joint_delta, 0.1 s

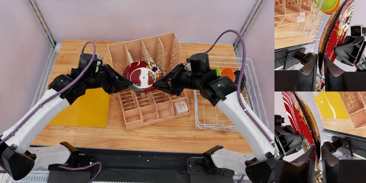R joints 29 66 69 -38 -24 77, 238 -62 310, 46 71 -53, -32 -42 -85, 11. L joints -32 66 68 -35 19 -79, 241 51 308, 49 -70 -53, 33 -41 85, 7. Camera -189 -7 953, 52 3 -85, 3 -100 -2

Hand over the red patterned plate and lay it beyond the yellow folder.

R502502506494504497531 L498501502492500506493
